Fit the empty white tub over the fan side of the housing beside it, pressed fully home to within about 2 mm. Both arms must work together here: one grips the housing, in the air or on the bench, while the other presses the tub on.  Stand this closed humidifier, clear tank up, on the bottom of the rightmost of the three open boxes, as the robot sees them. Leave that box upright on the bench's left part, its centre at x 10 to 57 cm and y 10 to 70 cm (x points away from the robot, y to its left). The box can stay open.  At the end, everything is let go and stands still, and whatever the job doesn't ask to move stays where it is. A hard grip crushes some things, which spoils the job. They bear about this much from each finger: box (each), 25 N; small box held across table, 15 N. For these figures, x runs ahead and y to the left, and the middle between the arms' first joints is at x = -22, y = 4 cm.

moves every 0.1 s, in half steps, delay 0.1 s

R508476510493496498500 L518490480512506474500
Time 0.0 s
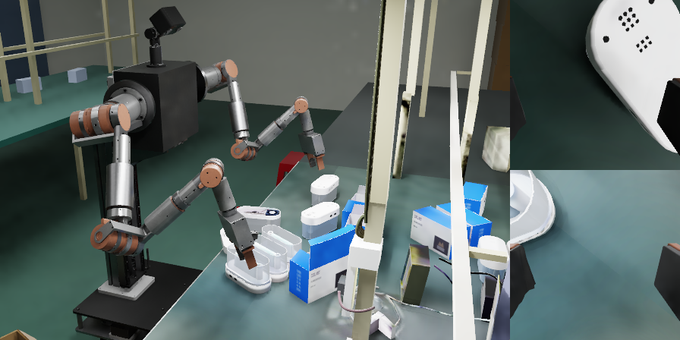C521 R498698578531595492532482407072e417676568 L572702789526596491533483407072e494683784

R518452515485494495500 L544476463525514446500
R527446520483494494500 L538478452528518443500e418552562
R529448521483492494500 L531482452526518443500e430552592
R541460525483490494500e550470497 L514488457523520442500
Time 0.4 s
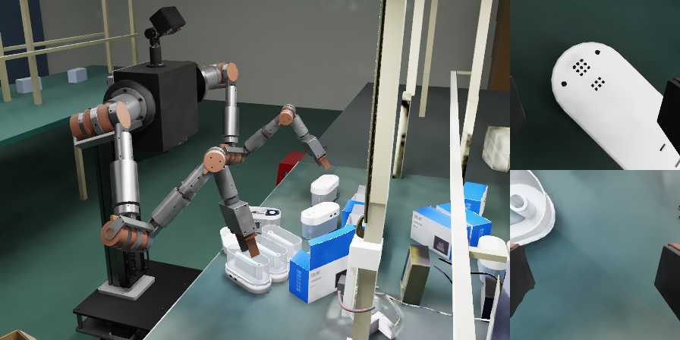C521 R500690581533593484536472411072e424673568 L580697781560580502520488403072e479690791

R549470529483492494500e550470503 L496494459522522443500
R553482527483492494500 L465506464515524443500e399526653
R555492529485492495500 L439514467509526443500e402510679
R555498529485494495500 L409524467505532443500
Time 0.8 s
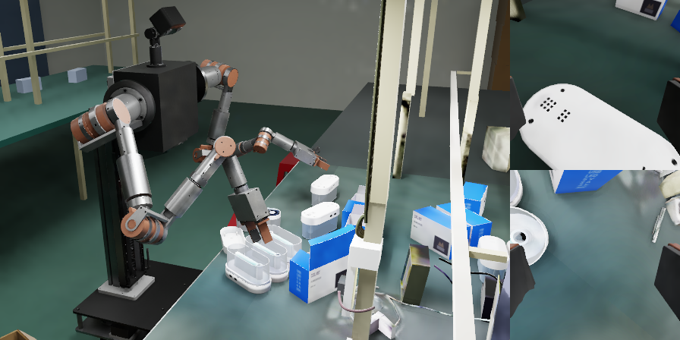C521 R508685587538589475539460417072e433668569 L579693774587549500504493400072e461697812

R558502530485494495500 L389532471501532446500
R556504531486492497500e535488521 L377538467504528458500
R555504529486492497500e533486520 L373536455505524466500e492476593
R555502527485494495500 L379528442501518480500e500490547
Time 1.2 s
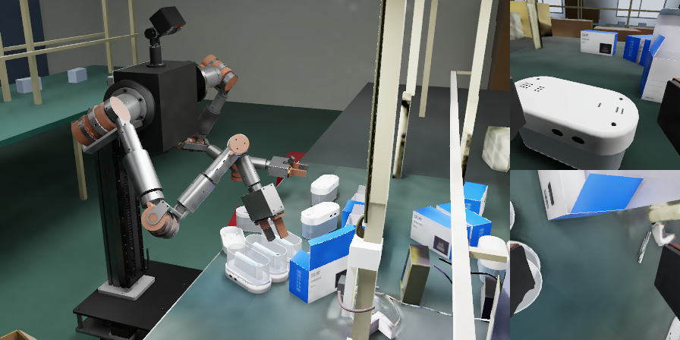C521 R521686594542584466543449425072e441666576 L554698766598507479479497402072e438691842

R555504529485494495500 L382524435504514492500
R556504531486492497500 L383522430501510497500
R553504529486492497500 L383522432501506502500
R555504529485494495500 L383520432501506502500
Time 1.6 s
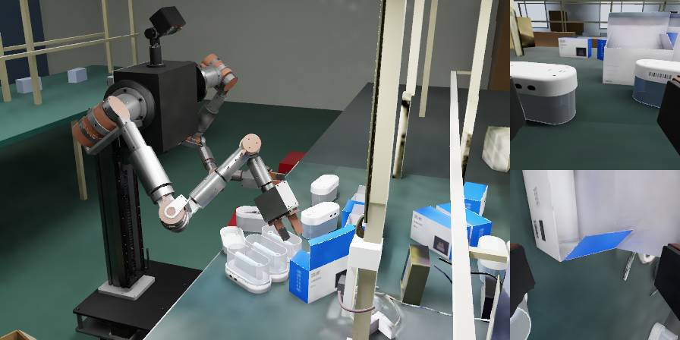C521 R533688599546579459544440434072e448665583 L528703752596501471471500404072e434689845

R555504529485494495500 L385522431501506502500e486504467
R532500518493496498500 L385522431501506502500e494506462
R508498505 L382520428500508500500
L393524429501506502500
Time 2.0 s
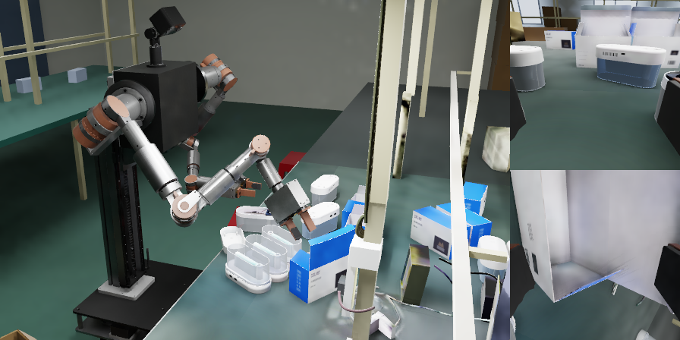C521 R541689604550574455545434440072e452664589 L503708738595502468468499405072e427689835

L400528426503506501500
L427532423e510508422
L454538421e529514411
L472540419
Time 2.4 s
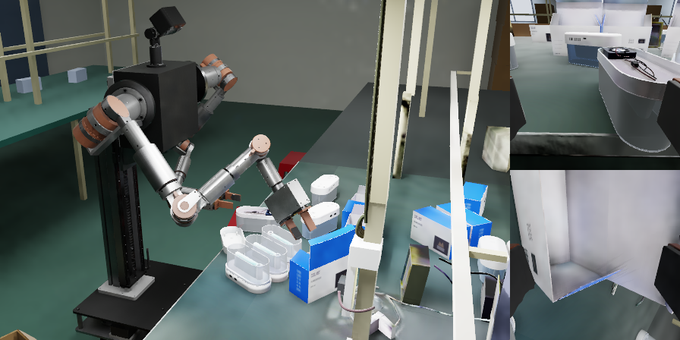C521 R541688604550574455545434440072e452664589 L484715722594504466466500406072e425688820

L483542419
L493524453
L501498480499506498500
hold
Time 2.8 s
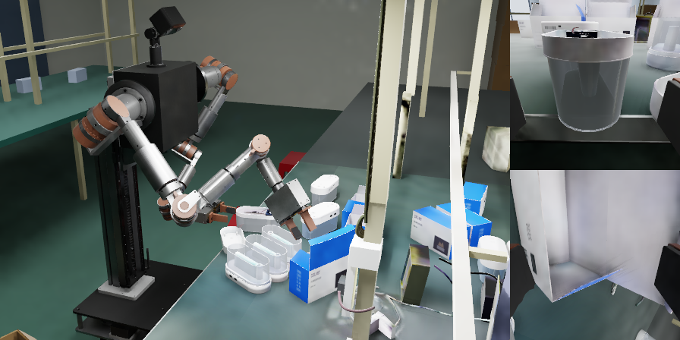C521 R541688604550574455545434440072e452664589 L480721709594504465465500406072e435691802

hold
hold
hold
hold
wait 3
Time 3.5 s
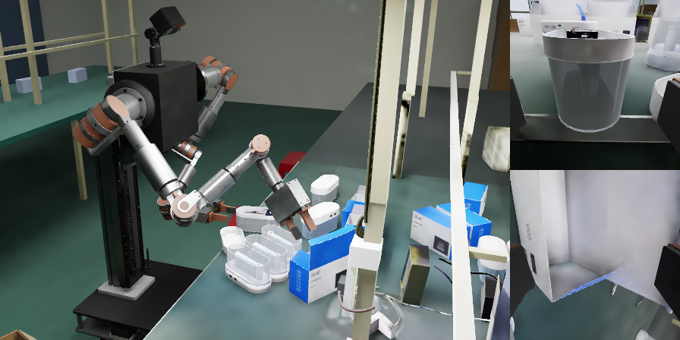C521 R541688604550574455545434440072e452664589 L480721709593504465465499406072e435691803

R522526479 L525508493
R546552457 L548516486501500497500
R537558456500500500500 L548512486
R527554464 L542506487
R519546472 L534502489
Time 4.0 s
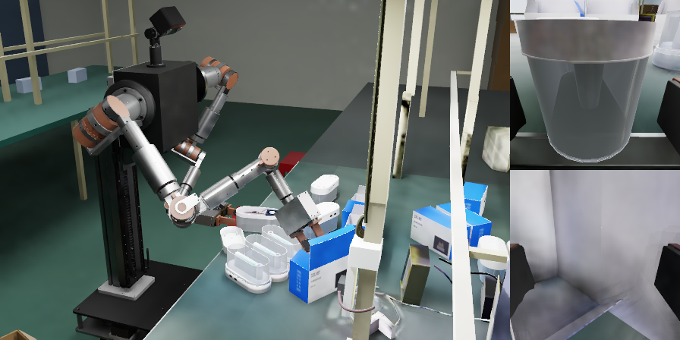C521 R550697597551574456545433440072e451665588 L488724707593503464464500407072e440692801

R513536478 L531500491
R512530481 L517500494
R513526483 L504500499
R505514490 L500500500500500500486
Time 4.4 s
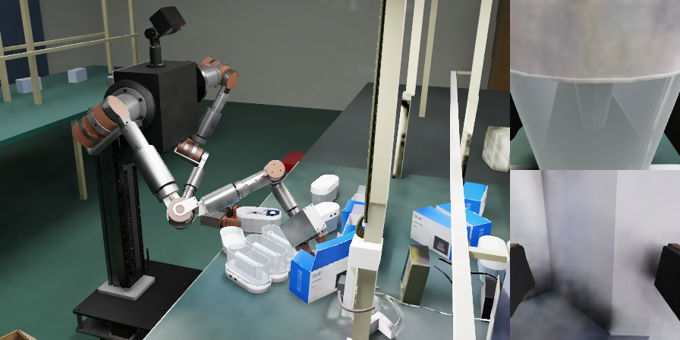C521 R554705592551574456545433440072e450666587 L493724705593503464464500407072e443693800

L500500500500500500486
L500500500500498500488
L500500500500500500488
L502500499500500500488
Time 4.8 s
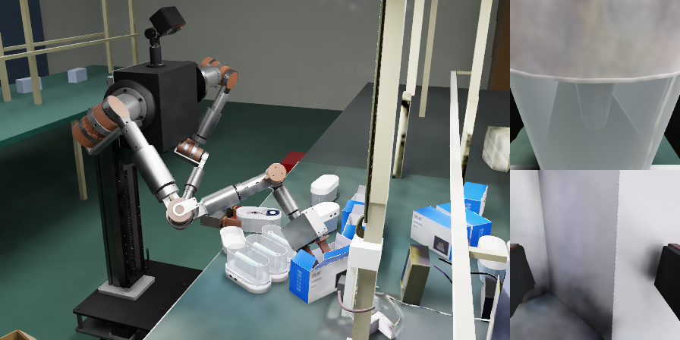C521 R554706591551574456545433440072e450666587 L493724705593503464464500407070e443693800

hold
hold
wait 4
R499472496495508508500 L500460500498506501490
R497444492488516515500 L500422500498510501490
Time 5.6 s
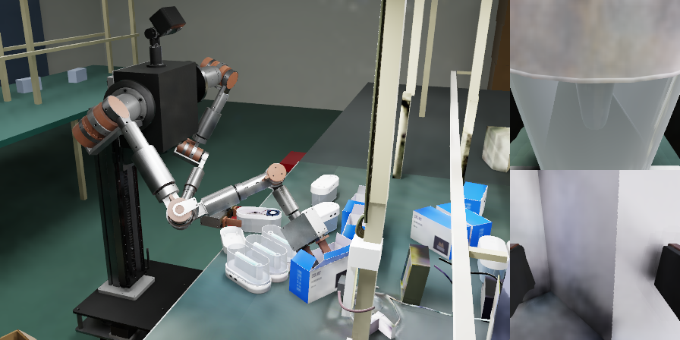C521 R553706590548575454545434440072e450665587 L493722705593503464464500407070e443693801

R488448485493512509500 L490424495530520483490
R474468476497506503500 L484434485562530466490
R467478469 L482458481566532459490e496504563
R466480472 L479480478562534454490e497502555
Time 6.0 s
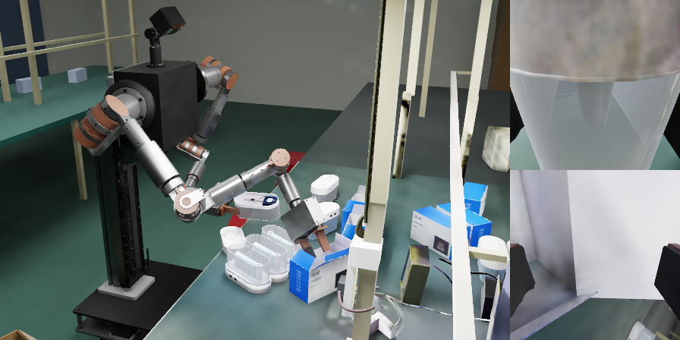C521 R549696586541575447544433440072e455661588 L491707702586501448451535420070e443695814

R466486472 L482494481561528452490
R466494472 L483496483558524449490
R517506524507500508484 L485498482555522446490
R570516574516500515484 L486500484553522442490
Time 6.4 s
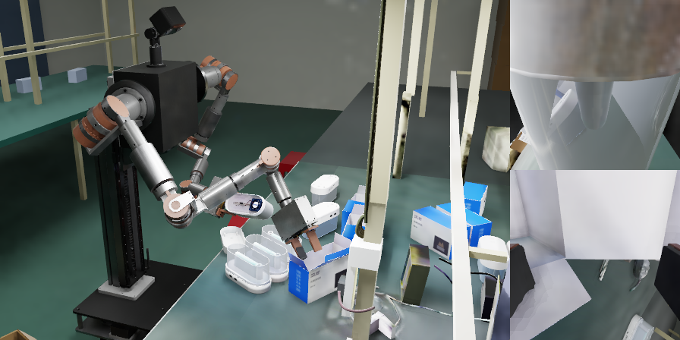C521 R543695582539576448546435439067e452661583 L486706697572500431461583460070e444695823

R587514596520498514478 L485500482553522440490e503500525
R586512594520498514482 L485498482547522438490e498498522
R581508585517500511485 L487500483544520435490
R573504577514500508489 L487500481542520434490
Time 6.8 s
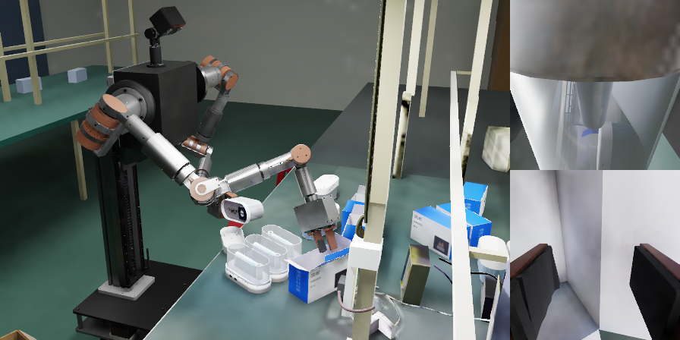C521 R560699600530586459552449431039e467651602 L483705692558498419504600501070e446696828

R558500558507500506500 L485500482539522432490
R549494546 L485502482538522430490
R494496517524496495500 L489504481533518428490
R468496501528494494500 L496504489515508460490
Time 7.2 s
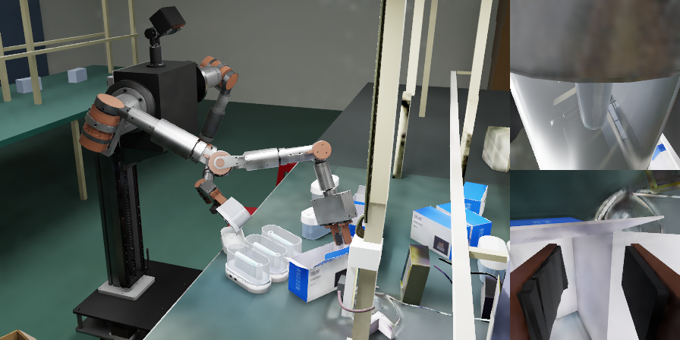C521 R572698612529590467554456428033e476639615 L479706688542497409557578524070e451696830

R445510478534494494500 L497504491515508460490
R422506484552490491500 L493510488528508432490
R414508470556490490500 L501512491528502426490
R408514470557490492500 L504516494529498428490
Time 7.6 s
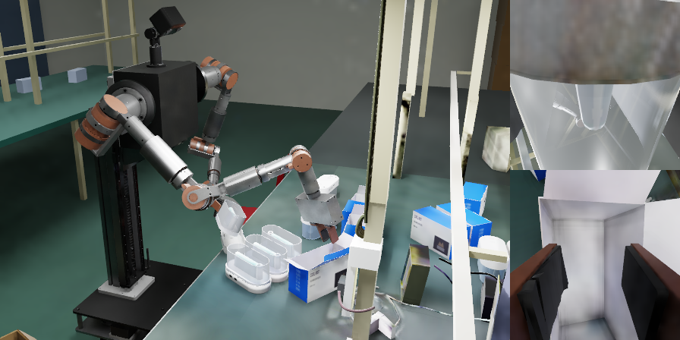C521 R559698610536593500557478421033e462657596 L478708686536497407586541531070e454697830

R411508471559492491500 L502514495529496428490
R446508481533496496500 L501506497513498461490e518502496
R483510489 L502502499502500495490e530504500
hold
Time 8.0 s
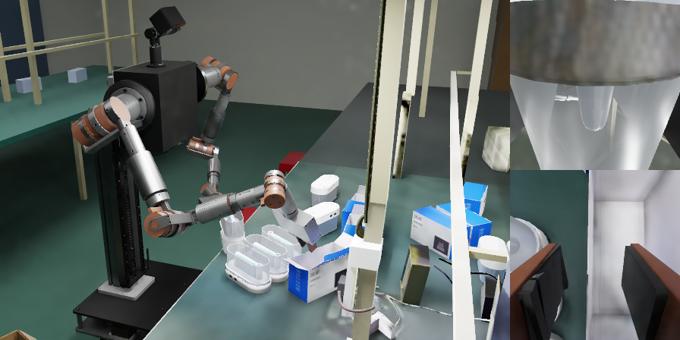C521 R544700606538587531561502420033e446669584 L479710685536497407593500536070e453697829

hold
hold
hold
R500524504499502498500 L503510497
R501546508 L504518494
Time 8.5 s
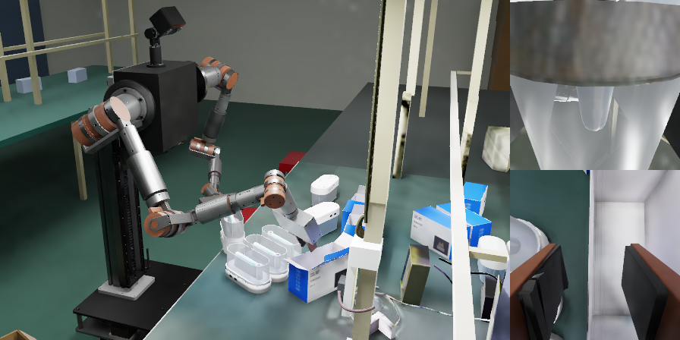C521 R545700606540587531560500420032e446669584 L479710685536497407593500536070e455697828

R498548507498502501494 L502518495
R496540501499502503494 L503518497e536504493
R498522501501500502477 L502518499e537504495
R500506500500500500478 L497516499
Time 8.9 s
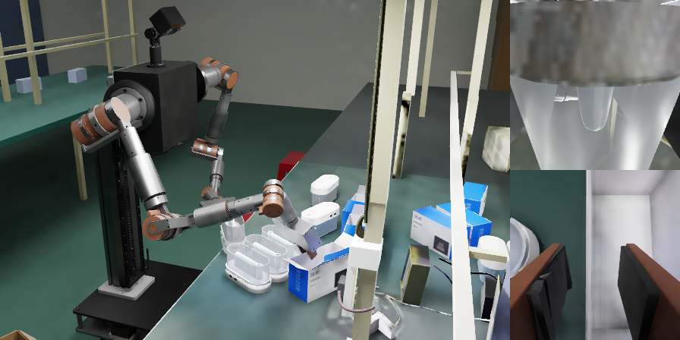C521 R545708607540587529559500420028e443672586 L480714684536497407593501536070e458697827

L499516498
L500514500
L500508500
hold
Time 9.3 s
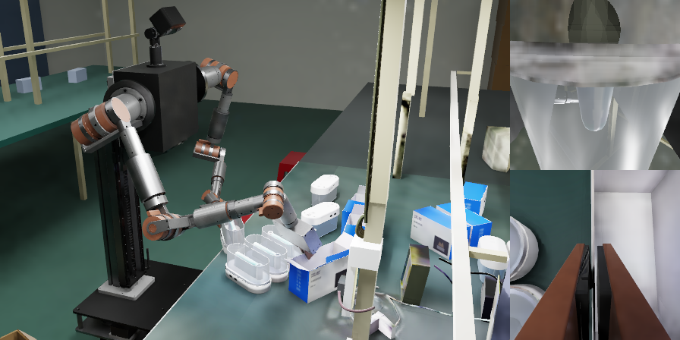C521 R545709607540587529559500420003e443672586 L480717684536497407593500536070e461698826

hold
hold
R500452500 L500500500500500500514
R501404497
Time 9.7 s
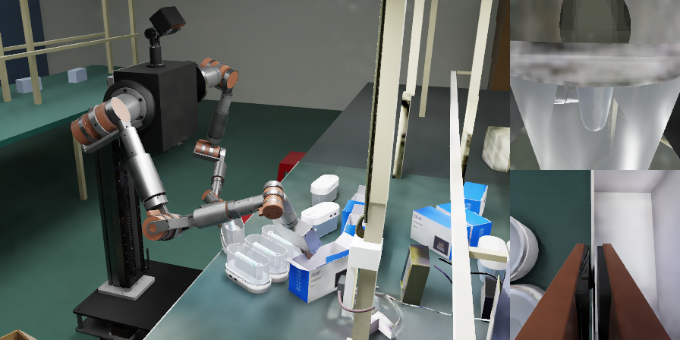C521 R544708607539587530560501420003e444671585 L480717684536497407593500536071e461698826

R506388493 L494498517
R507388495 L486496533
R502390506501498497500 L489490538503508501500
R495392515 L491484540505514502500
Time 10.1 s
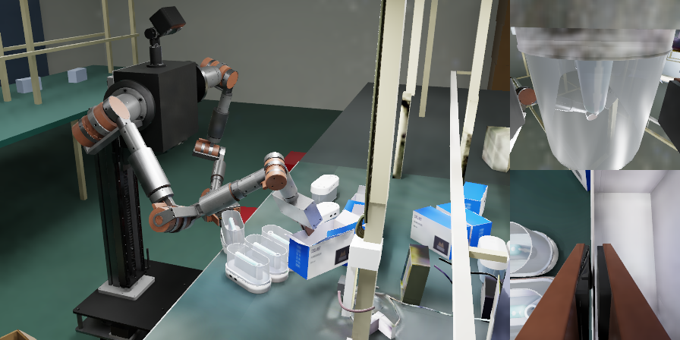C521 R544685607539587530560501420003e450664583 L478716688535497406594500535073e462697830

R464434558499490498500 L499474539498520541500
R439474599499484498500 L504466535494528581500
R433498619500482500500 L503478520487516586500
R436504622500482500500 L503494508484498585500
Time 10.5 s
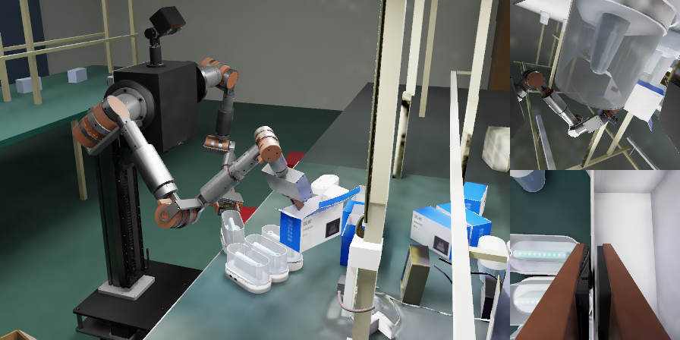C521 R536672622538587533566500425003e454662586 L478711696519504402590540519073e473695842

R448506630500482500500 L496502501486496584500e510500498
R459506637500482500500 L497502499486498584500e504500500
R469506641500480500500 L500500500484496585500
R477508645500480500500 L500500500484496585500
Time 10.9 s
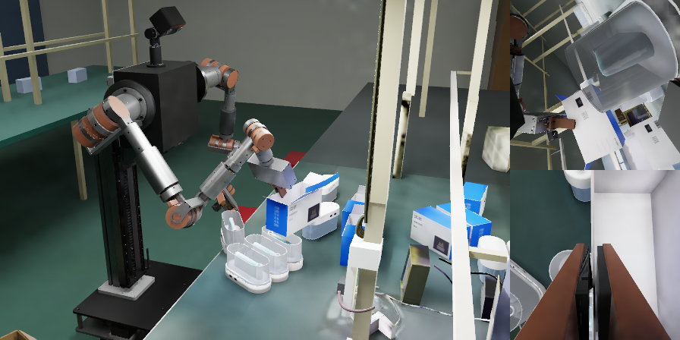C521 R526674647533587537574500433003e454667597 L477710696518505402551585513073e478695843

R481508650500480500500 L497502499484496585500
R485508650500480500500 L500500500484496585500e502500499
R487508650502482499500 L498500501484498585500e497500503
R486508652502480499500 L503500501484494585500
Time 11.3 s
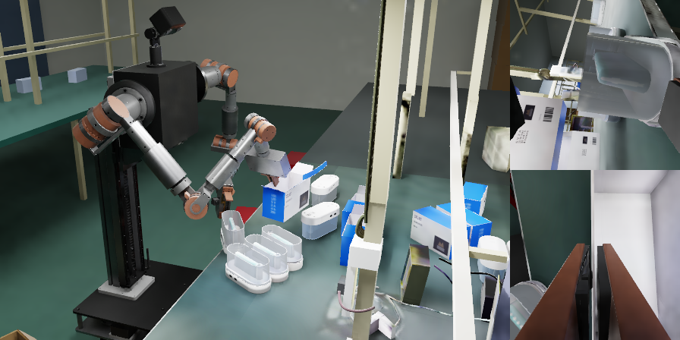C521 R521677682526587541584500446003e458667618 L477710696518504402476597500073e483694841

R485510650500480500500 L500500500484496585500
R487508650500480500500 L499500498484498585500
R488526635500482500500 L500520500486496584500e506500493
R487544620500484500500 L498540501486496584500e503502490
